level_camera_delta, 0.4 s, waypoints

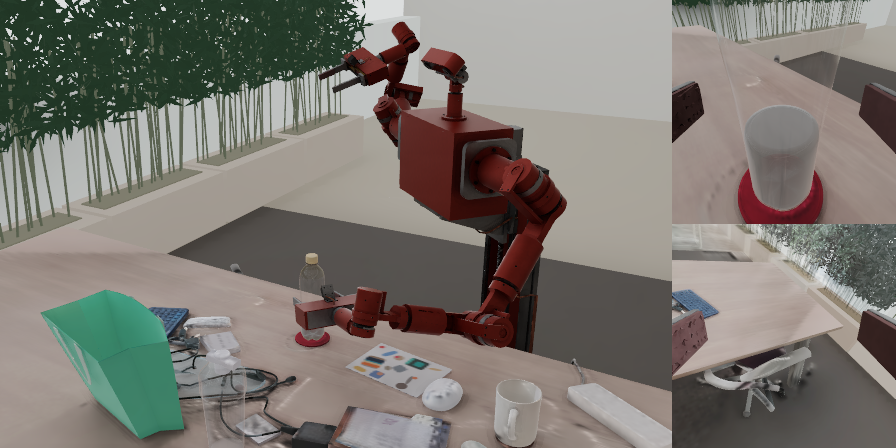R -21 363 2286, -88 33 -34, -43 -25 87, 94. L -50 781 1607, -35 20 91, 93 0 36, 93. Camera 901, 0 34 94, 100 0 0

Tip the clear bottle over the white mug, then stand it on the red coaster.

R500500500500500500500 L523461436499499500501
